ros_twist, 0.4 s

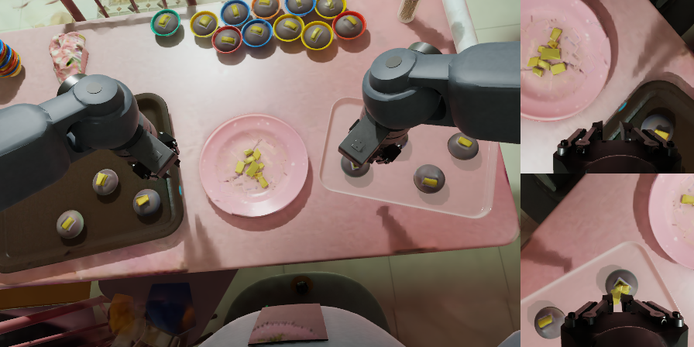R 369 -167 101, 0 0 -100, 73 68 0, 12. L 387 223 100, 0 -1 -100, -73 68 0, 24. Camera 147 -23 876, 26 8 -96, -8 -99 -11

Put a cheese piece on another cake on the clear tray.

right_twist: {linear: {x: -0.057, y: -0.215, z: -0.028}, angular: {x: 0.00, y: 0.00, z: 0.00}}
right_gripper: {position: 0.008}
left_twist: {linear: {x: -0.039, y: -0.279, z: -0.053}, angular: {x: 0.00, y: 0.01, z: -0.55}}
left_gripper: {position: 0.023}
